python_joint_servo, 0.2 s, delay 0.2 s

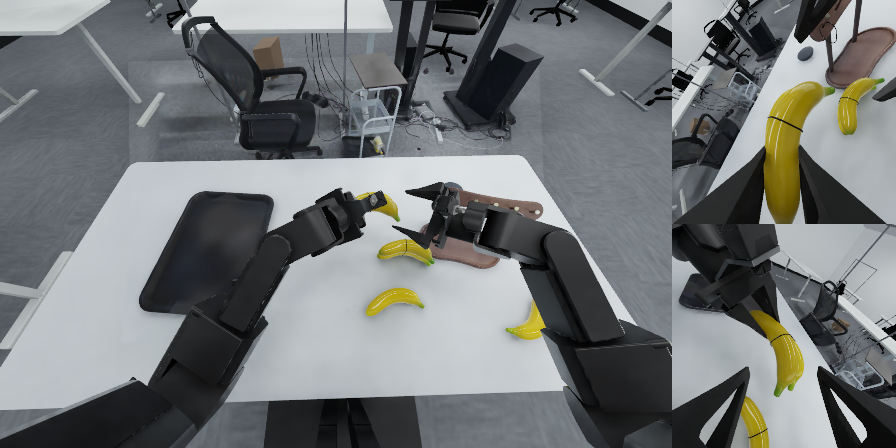R joints -1 29 6 -113 -13 52 21, 469 -123 252, 53 77 -35, 83 -37 42, 77. L joints 9 -7 -30 112 -8 -34 -53, 495 -26 223, 65 -50 -56, -76 -43 -50, 31. Torso joints 20. Base. Camera 217 23 626, 51 0 -86, -1 -100 0
right.servo_j([-0.021, 0.507, 0.096, -1.966, -0.234, 0.909, 0.365])
right.gripper.move(0.077)
left.servo_j([0.158, -0.119, -0.523, 1.956, -0.137, -0.599, -0.932])
left.gripper.move(0.031)
torso.move(0.020)
base.move(0.000, 0.000, 0.000)

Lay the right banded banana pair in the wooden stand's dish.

right.servo_j([-0.029, 0.497, 0.096, -1.951, -0.191, 0.909, 0.335])
left.servo_j([0.158, -0.119, -0.523, 1.955, -0.138, -0.598, -0.931])
left.gripper.move(0.000)
